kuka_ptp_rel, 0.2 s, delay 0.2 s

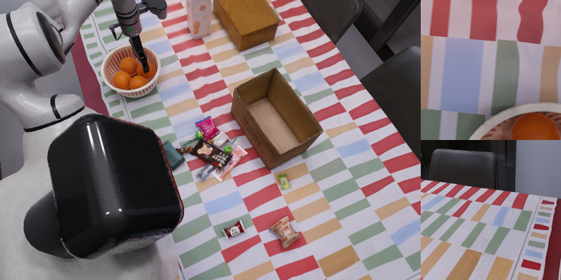R joints -3 111 -33 -76 -111 -89 99, 335 -401 150, 74 35 -57, 41 -91 -2, 62. L joints 3 -86 61 76 138 100 -153, 152 538 90, -2 2 -100, 10 -100 -2, 62. Camera 130 -93 829, 15 36 -92, 92 -38 0

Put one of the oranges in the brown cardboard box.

L: PTP_REL {A1 -0.26, A2 -0.64, A3 0.47, A4 -1.40, A5 0.55, A6 -1.61, A7 0.52}
